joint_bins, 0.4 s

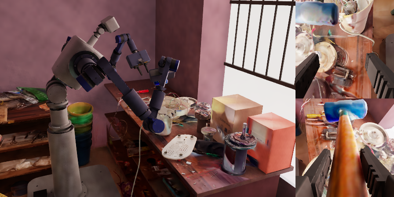R joints -15 73 79 -121 64 99 -29, 480 -124 353, 33 71 -62, 94 -29 17, 28. L joints -16 83 -46 -107 -64 99 11, 450 99 356, 22 -56 -80, -97 -8 -21, 45. Camera -243 -1652 849, 36 87 -34, 93 -38 0

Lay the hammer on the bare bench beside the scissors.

143 146 97 157 132 128 89 0 125 137 133 140 126 121 143 142
